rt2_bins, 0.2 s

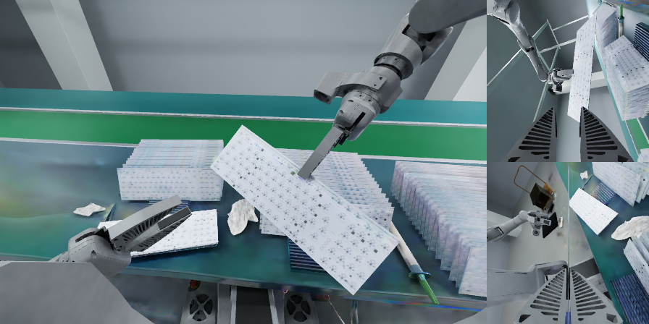R 78 -100 316, -42 62 -66, 66 -29 -69, 3. L 4 146 287, 51 -82 26, 34 -9 -94, 44. Base. Camera -235 26 568, 81 0 -59, 0 -100 0

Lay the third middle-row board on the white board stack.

0 123 146 144 148 148 108 255 118 119 149 123 124 101 159 128 128 128
